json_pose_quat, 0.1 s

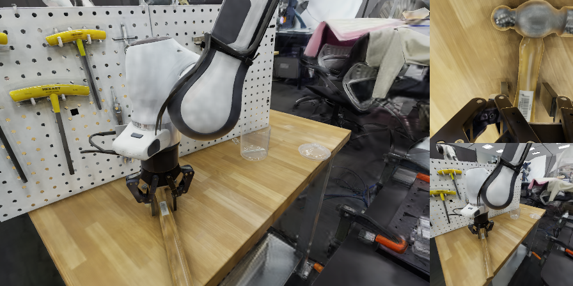R 497 357 13, 2 7 -100, -34 -94 -7, 42. Camera 116 529 395, 66 -57 -49, -66 -75 -3
{"arm": {"position": [0.497, 0.357, 0.013], "rotation": [0.037, -0.984, 0.172, -0.004], "gripper": 0.042}}

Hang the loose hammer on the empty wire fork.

{"arm": {"rotation": [0.037, -0.984, 0.175, -0.005]}}
